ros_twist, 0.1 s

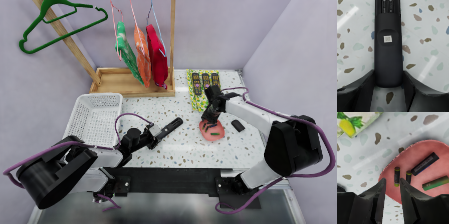R 327 -194 47, 23 -9 -97, -51 -86 -4, 21. L 238 86 19, 54 -71 -45, -79 -61 1, 47. Camera 29 26 703, 47 0 -88, 1 -100 0

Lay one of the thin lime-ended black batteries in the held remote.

right_twist: {linear: {x: -0.004, y: -0.001, z: -0.021}, angular: {x: -0.02, y: 0.05, z: 0.00}}
right_gripper: {position: 0.020}
left_twist: {linear: {x: 0.000, y: 0.000, z: 0.000}, angular: {x: 0.00, y: 0.00, z: 0.00}}
left_gripper: {position: 0.000}
